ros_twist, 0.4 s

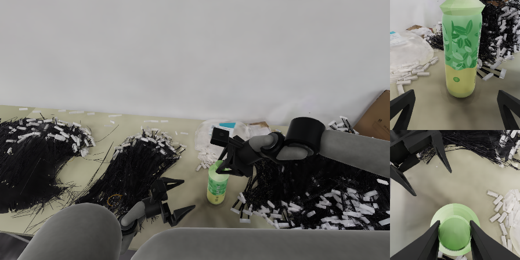R 381 -10 203, 9 61 -79, 98 -17 -2, 32. L 343 93 97, 41 -90 -12, -91 -42 0, 89. Base. Camera 66 61 687, 69 1 -72, 1 -100 0

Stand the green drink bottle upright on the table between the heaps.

right_twist: {linear: {x: -0.001, y: -0.002, z: -0.019}, angular: {x: 0.00, y: 0.00, z: -0.01}}
right_gripper: {position: 0.000}
left_twist: {linear: {x: 0.000, y: 0.000, z: 0.000}, angular: {x: 0.00, y: 0.00, z: 0.00}}
left_gripper: {position: 0.089}
cmd_vel: {linear: {x: 0.000, y: 0.000}, angular: {z: 0.000}}
